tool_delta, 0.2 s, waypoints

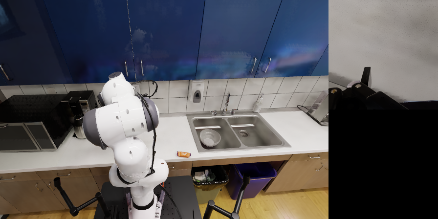R -228 641 868, 11 96 26, -90 20 -38, 87. Camera 1219, 0 57 82, 100 0 0

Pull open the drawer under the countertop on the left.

R520565560504520484500
